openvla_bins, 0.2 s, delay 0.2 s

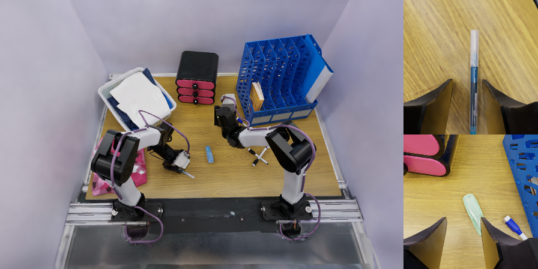R 103 -97 1060, -4 -63 77, 100 -5 0, 45. L -90 151 997, 64 63 45, -49 78 -39, 40. Camera 962, 0 -49 -87

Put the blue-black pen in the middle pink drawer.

111 120 131 131 129 130 154 128 128 128 128 128 128 4
